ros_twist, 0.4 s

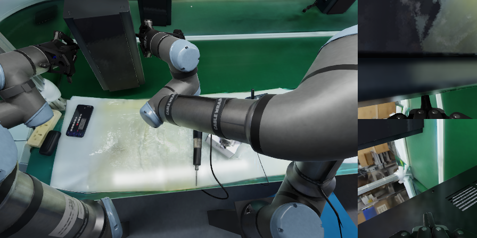R 682 58 274, 80 45 -40, -50 12 -86, 1. L 656 281 258, 81 -38 -45, -44 11 -89, 0. Camera 77 0 753, 44 -10 -89, -11 -99 5

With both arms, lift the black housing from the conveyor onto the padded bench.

right_twist: {linear: {x: -0.052, y: -0.021, z: 0.000}, angular: {x: 0.01, y: 0.00, z: -0.14}}
right_gripper: {position: 0.000}
left_twist: {linear: {x: -0.024, y: -0.017, z: 0.000}, angular: {x: -0.01, y: 0.00, z: -0.14}}
left_gripper: {position: 0.000}
